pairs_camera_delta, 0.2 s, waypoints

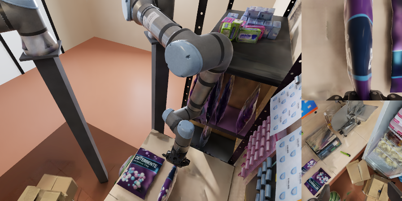R -483 -285 263, 13 94 30, -96 19 -19, 88. L 141 367 944, -6 79 61, -88 -34 34, 11. Camera 1064, 0 -72 -69

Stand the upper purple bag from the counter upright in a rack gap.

L: position x=-1 y=-42 z=-48 rotation rx=+16.2 ry=+6.3 rz=-6.6 grip=-11
